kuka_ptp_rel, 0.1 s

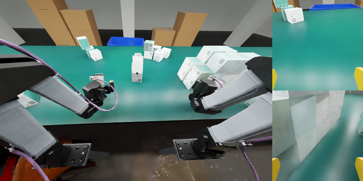R joints -10 98 15 71 50 7, 295 -491 114, 48 -87 -13, -87 -49 4, 92. L joints -31 107 23 72 -37 -5, 379 199 96, 98 11 -17, 11 -99 -4, 92. Camera -12 -5 466, 64 -4 -76, -4 -100 2

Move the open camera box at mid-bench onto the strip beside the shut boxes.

R: PTP_REL {A1 3.25, A2 0.07, A3 0.13, A4 -0.35, A5 1.92, A6 0.43}
R: GRIP(93.0)
L: PTP_REL {A1 1.97, A2 -0.52, A3 -1.30, A4 0.98, A5 1.04, A6 0.33}
L: GRIP(93.0)
